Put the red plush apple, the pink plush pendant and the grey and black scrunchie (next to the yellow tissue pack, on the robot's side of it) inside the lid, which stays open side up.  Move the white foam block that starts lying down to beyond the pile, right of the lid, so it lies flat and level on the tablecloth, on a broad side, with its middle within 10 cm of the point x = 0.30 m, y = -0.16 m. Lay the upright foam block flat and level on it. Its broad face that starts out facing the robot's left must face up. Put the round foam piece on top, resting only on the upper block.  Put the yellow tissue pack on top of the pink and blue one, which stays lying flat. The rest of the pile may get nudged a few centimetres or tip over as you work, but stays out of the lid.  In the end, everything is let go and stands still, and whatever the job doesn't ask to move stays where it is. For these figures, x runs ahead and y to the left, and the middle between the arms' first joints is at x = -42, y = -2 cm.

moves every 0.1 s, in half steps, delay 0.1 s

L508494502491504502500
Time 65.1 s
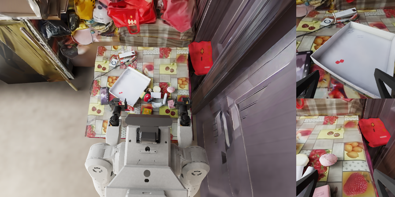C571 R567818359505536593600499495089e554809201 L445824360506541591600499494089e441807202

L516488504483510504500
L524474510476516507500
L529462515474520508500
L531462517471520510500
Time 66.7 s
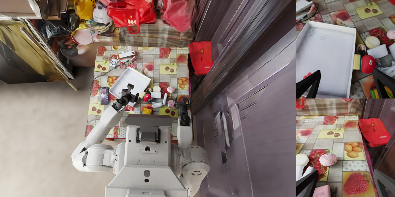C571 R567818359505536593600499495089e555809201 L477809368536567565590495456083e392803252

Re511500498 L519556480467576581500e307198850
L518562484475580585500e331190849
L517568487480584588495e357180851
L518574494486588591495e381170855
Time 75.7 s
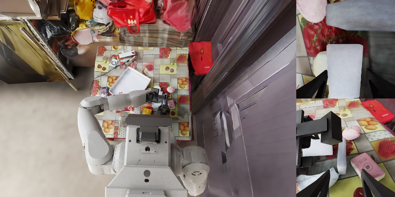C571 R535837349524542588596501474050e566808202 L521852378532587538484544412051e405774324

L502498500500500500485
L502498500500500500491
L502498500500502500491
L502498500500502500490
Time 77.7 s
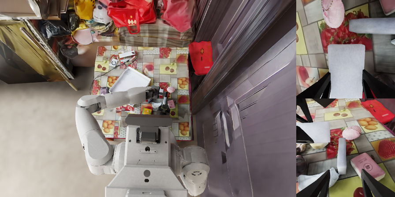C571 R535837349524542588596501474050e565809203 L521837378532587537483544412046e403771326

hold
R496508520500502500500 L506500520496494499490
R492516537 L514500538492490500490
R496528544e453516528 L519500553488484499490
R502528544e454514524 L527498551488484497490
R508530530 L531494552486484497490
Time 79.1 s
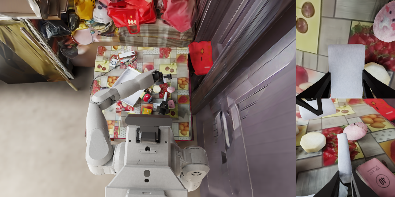C571 R536846359525542587596500473015e556812209 L530838407525594522515519403046e428771334

R500500500500500500495 L527496551486484497490
R498500500500500500494 L529496552486484497490
R500498502500500500494e488500497 L529496554486482497490
R498476500e485498493 L529502552486482497490e580472520
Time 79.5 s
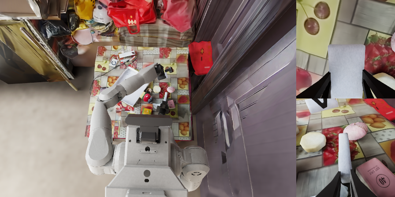C571 R536846359524542588596500473014e556812209 L533839417524596516527509404046e440768337

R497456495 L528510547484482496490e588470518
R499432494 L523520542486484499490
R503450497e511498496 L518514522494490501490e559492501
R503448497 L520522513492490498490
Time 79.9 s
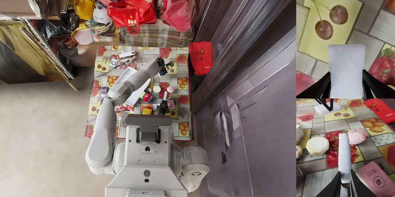C571 R535837359525542588596501473014e555811207 L536842426523597511538501408046e454764339

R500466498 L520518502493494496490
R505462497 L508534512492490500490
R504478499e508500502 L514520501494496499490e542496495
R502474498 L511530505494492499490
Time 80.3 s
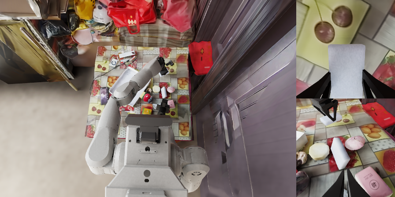C571 R535831358524542587596501473005e555811207 L536847428523597507544496410046e464764338

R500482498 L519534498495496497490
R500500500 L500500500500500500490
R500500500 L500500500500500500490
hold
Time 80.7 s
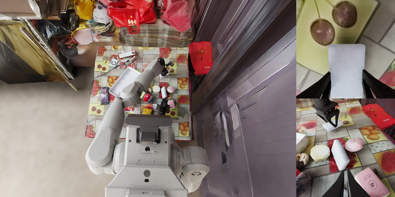C571 R535830358524543587596501473005e556811207 L540849426526596504543492410046e470763337

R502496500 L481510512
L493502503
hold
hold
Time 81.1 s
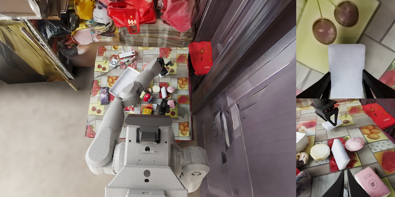C571 R535830357524543587596501473005e556811207 L537850428525597505545493411046e470763337

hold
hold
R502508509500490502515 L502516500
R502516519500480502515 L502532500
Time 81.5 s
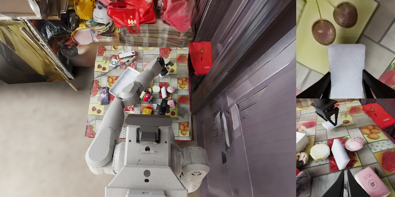C571 R534831358522543588597501475011e558811208 L537851428525597506545493411046e472763336

R506528526500470500529 L500530500
R515532534502468500521 L516518491e574486480
R513536534500466500531 L519506490498502500527e551488485
R513534534500466500521 L517504487498500500527
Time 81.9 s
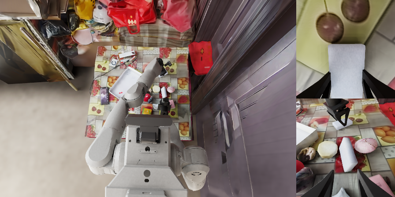C571 R534837363501543590600504497046e570811212 L535854430524597507546495411053e480762334

R510526529502474500521 L511504488498502500519
R511520523502480498511 L503502495e500498502
R508512512500490498507 L489482502e434506522
R501506504 L490460500
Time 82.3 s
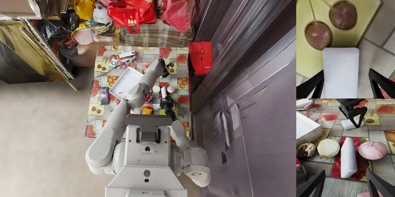C571 R537840367488542590599503512067e581810217 L538855428524597505545494411071e478762335

L486446499e390502535
R496502499 L478444507e411492529
R496502499 L479454510
L486468509
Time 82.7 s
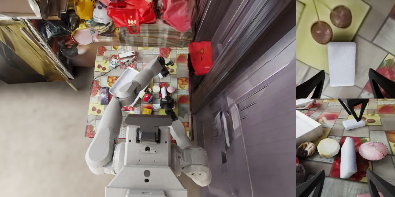C571 R536840367488542590599503512067e582810217 L535845428524597505546493411071e464763339

L498476502
L505480497
L503482497
L502484498
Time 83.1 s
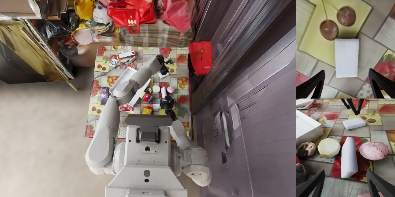C571 R536840367488542590599503512067e582810217 L536841427524597505545494411071e460762340

L496484501
L493482503
L495486503
L500494502
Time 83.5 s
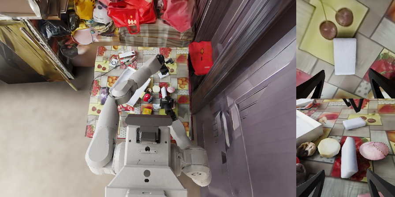C571 R536840367488542590599503512067e582810217 L535839428524597505545494411071e458761341

Le497490505
Le497490505
L500496502
L499494504
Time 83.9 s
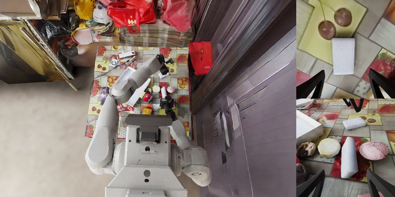C571 R536840367488542590599503512067e582810217 L536839427524597505545494411071e458760341

hold
hold
hold
hold
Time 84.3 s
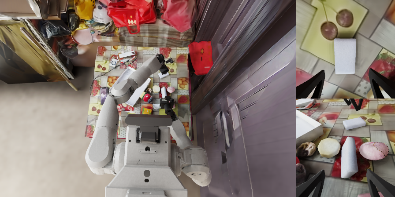C571 R536840367488542590599503512067e582810217 L536838428524597505545493411071e458760342

hold
hold
R496516516
R493532531
R492534537
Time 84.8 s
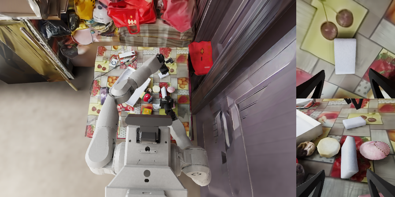C571 R535844370488543589599503512067e581811219 L536838428524597505545493411071e458760342

R493524533
R495514521
R497510514
R499504506500502500460
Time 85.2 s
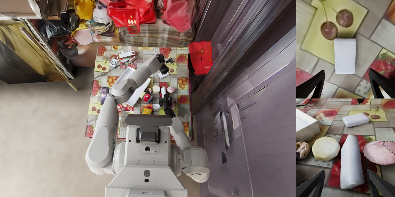C571 R535848374488543590599503512067e578813224 L536838428524597505545493411071e458760342

R500500502500502500460
R498498500500500500460
R502500500500500500476
R502498500502500500491
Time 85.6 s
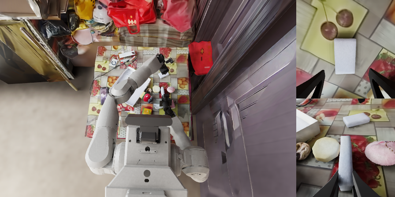C571 R534848375488543590599504512017e578813224 L536838428524597505545493411071e458760342

R502500500500500500493
R500500500500500500494
R500500500500500500495
R500500500500500500505
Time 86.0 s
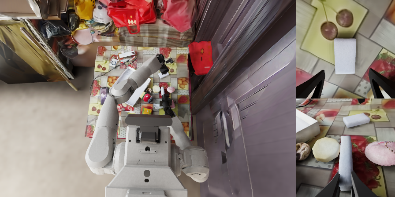C571 R534848375488542590599504512015e578813224 L536838428524597505545493411071e458760342

R500478498
R501456496
R501434496
R501428496
